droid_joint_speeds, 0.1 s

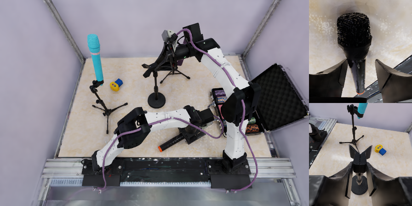R joints 24 118 122 -44 -72 -41, 387 30 316, -18 97 -18, 98 18 1, 26. L joints -70 131 104 -54 -2 -8, 153 -112 27, 7 -14 -99, -88 -47 0, 63. Camera -109 18 862, 49 3 -87, 0 -100 -4

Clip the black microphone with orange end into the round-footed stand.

[0.01, 0.00, 0.00, 0.03, 0.01, 0.03, 0.84, 0.00, 0.00, 0.00, 0.01, -0.02, 0.01, 0.56]
